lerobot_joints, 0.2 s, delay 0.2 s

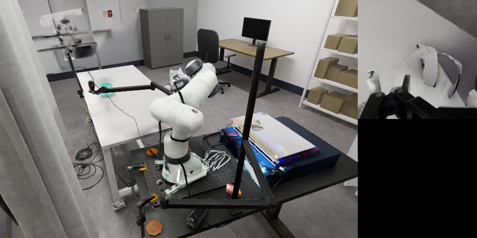R joints -147 71 53 -79 -73 131 -115, 729 -265 25, 22 -14 -96, -75 -66 -7, 87. Camera -766 255 836, 81 -28 -51, -33 -94 0
{"j1.pos": -146.9, "j2.pos": 71.0, "j3.pos": 53.0, "j4.pos": -79.0, "j5.pos": -73.4, "j6.pos": 130.9, "j7.pos": -115.3, "grip.pos": 100}

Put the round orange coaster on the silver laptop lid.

{"j1.pos": -152.4, "j2.pos": 59.9, "j3.pos": 56.2, "j4.pos": -88.0, "j5.pos": -66.3, "j6.pos": 127.9, "j7.pos": -116.4, "grip.pos": 100}
